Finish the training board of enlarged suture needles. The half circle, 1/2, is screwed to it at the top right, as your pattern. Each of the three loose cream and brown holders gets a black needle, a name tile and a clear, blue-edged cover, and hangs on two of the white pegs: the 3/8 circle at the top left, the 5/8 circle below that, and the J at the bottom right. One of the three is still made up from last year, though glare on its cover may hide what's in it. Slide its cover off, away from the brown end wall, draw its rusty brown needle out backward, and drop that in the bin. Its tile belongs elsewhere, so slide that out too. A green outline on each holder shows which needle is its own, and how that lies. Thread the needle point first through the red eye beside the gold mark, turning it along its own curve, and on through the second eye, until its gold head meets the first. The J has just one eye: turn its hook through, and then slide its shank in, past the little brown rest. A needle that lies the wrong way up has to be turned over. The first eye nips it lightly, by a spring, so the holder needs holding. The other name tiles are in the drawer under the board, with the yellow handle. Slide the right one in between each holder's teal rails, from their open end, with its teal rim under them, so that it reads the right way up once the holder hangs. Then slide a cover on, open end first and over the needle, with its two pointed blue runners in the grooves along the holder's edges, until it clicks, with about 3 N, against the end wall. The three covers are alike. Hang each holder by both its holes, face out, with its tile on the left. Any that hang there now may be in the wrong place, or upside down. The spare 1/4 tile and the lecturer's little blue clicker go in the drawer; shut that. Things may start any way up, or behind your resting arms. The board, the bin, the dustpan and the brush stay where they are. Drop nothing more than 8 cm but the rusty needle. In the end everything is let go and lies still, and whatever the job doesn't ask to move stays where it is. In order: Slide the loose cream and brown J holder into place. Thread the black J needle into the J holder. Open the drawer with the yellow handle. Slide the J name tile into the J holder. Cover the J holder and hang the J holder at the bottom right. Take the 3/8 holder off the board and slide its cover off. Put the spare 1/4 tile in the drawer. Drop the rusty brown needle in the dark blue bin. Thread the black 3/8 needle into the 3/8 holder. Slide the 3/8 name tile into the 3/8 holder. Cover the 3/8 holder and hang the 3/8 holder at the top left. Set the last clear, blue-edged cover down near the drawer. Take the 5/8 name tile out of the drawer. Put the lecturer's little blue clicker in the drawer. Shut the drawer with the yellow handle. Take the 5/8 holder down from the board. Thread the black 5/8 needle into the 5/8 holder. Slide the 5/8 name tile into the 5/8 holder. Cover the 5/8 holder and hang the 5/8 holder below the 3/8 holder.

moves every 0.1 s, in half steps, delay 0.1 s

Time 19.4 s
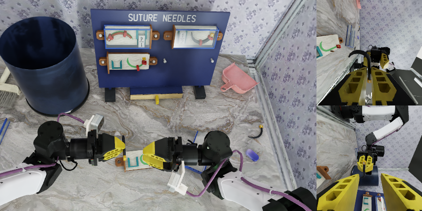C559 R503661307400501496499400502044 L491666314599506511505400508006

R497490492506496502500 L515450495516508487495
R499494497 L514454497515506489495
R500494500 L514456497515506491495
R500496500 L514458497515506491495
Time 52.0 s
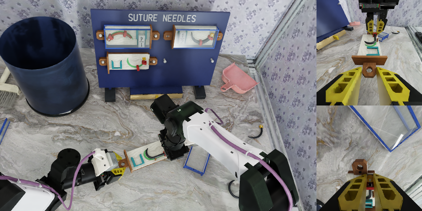C559 R526694322501600501538501408011 L489696312586535538541500409028

hold
R500500500501500503514
R500500500501500503512
R498500499501500503510
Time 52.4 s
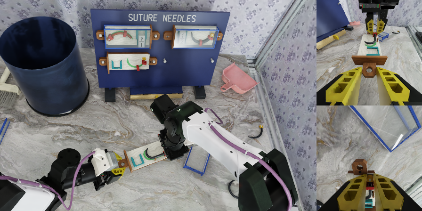C559 R526695322501600501538501408017 L489696312585535539541500409028

hold
R505500504
R505500504
R506500502496502509500
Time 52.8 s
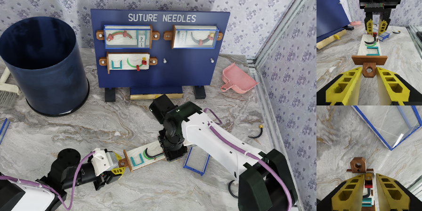C559 R525695322500600501539501408022 L489696312585535539542500409028

R506498502491504520500
R508496501486500527500
R514494504487498531500
R513492501491494527500
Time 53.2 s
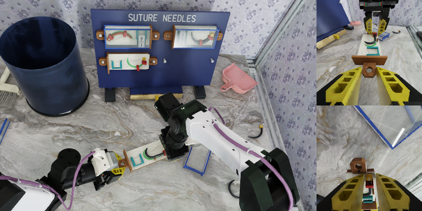C559 R526695322492600496536500407022 L489697312585535539542500409028

R510492498493490521500
R503490497498490514500
R503490497501492509500
R502490496502494505500
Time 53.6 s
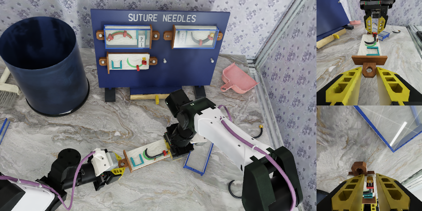C559 R527695323483598492538499407022 L489697312585536539542500409028

R503492497
R505492498503496503478
R505490498503496503478
R504490500501498503490
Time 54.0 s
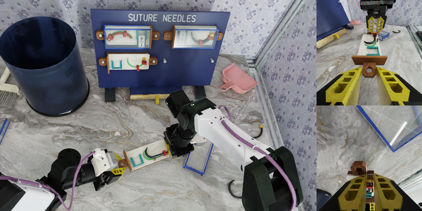C559 R527695322482598491539499408011 L489697312585536539541499409028

R504492500502500501490
R503494499500500500490
R503496499
hold
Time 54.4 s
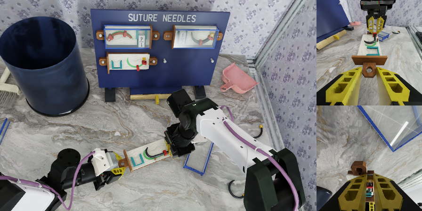C559 R527694323481598492540501408011 L489696312585535539541500409028

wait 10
R494498498
R486498496
R481498494
R477498492
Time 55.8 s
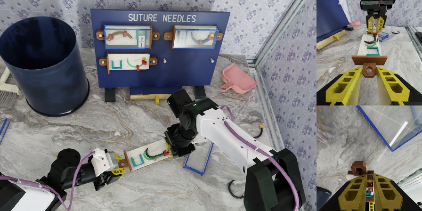C559 R527694322481598492540500408011 L489696311586535538541500409028

R479498493
R481498494
R484498497
R486498498
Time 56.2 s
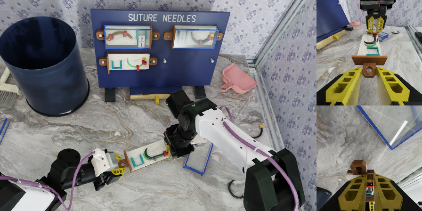C559 R526694322481598491539499408011 L489696311586535538541500409028

R486498498
R486498498
R486498498
R491498501
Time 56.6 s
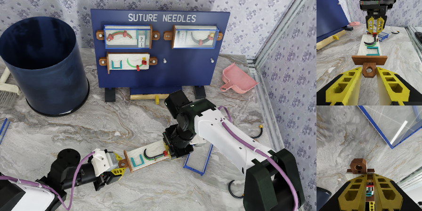C559 R526694321482598492539499408011 L489696311586535538541500409028

R493498501
R493498501
R493498501
R493498501
R493498501
R493498501
R493500501
R496500500
R496500500
R496500500
R496500500
R496500500
R496500500
R496500500
R496500500
R496500500
R496500500
R501500503
R505502504
R505502504501500503514
